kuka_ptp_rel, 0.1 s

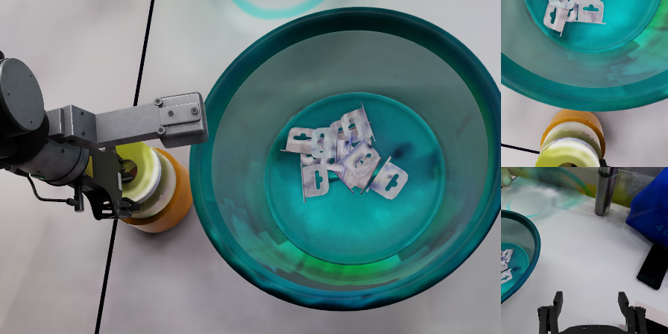R joints -25 40 57 -119 12 55 70, 365 -421 250, 75 30 -59, 39 -92 1, 70. L joints -121 35 139 -116 -86 54 -12, 341 167 100, 3 4 -100, -97 -26 -4, 28. Camera 172 -189 724, 29 30 -91, 10 -95 -28

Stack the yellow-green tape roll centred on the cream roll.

L: PTP_REL {A1 1.32, A2 0.53, A3 -0.98, A4 0.19, A5 0.81, A6 0.77, A7 0.30}
L: GRIP(0.0)
